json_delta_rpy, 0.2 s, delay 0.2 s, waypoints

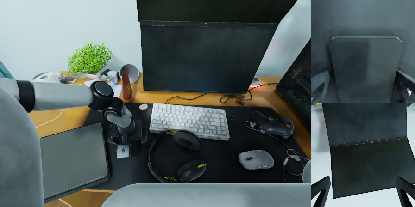R 243 -249 421, 92 14 -36, -10 99 13, 89. L 385 157 12, 1 0 -100, -3 100 0, 89. Base. Camera 64 59 533, 72 0 -70, 0 -100 0

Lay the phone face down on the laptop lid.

{"left": {"position": {"x": 11.2, "y": -0.2, "z": 0.2}, "rotation": {"roll": 0.5, "pitch": -0.1, "yaw": -0.2}, "grip": 1.00}}
